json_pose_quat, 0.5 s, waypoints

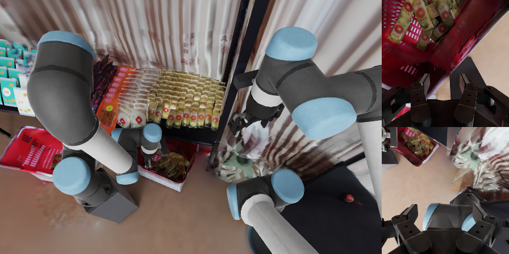R 108 -204 876, -3 -1 -100, 37 -93 0, 85. L 173 188 390, -7 24 -97, -96 -27 1, 49. Camera -193 -31 1397, 50 0 -87, 4 -100 2
{"right": {"position": [0.108, -0.204, 0.876], "rotation": [0.003, 0.982, 0.187, -0.015], "gripper": 0.085}, "left": {"position": [0.173, 0.188, 0.390], "rotation": [0.072, -0.791, 0.599, 0.102], "gripper": 0.049}}

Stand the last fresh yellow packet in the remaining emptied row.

{"left": {"position": [0.233, 0.102, 0.244], "rotation": [0.125, -0.751, 0.645, -0.069], "gripper": 0.048}}
